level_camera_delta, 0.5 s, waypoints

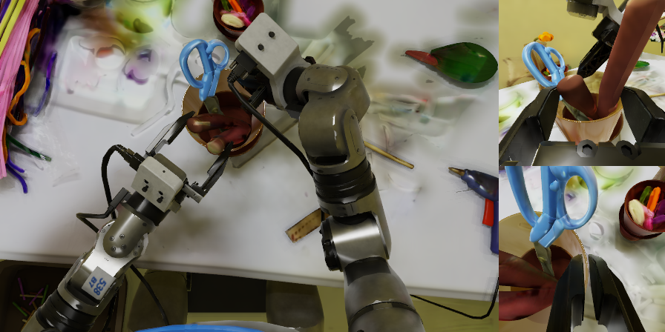R 27 587 200, -59 73 36, 61 10 79, 6. L -20 561 116, 61 2 79, 79 5 -61, 59. Camera 704, 6 99 13, 100 -6 0

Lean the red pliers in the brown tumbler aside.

R500500500500500500494 L518495498507483516459
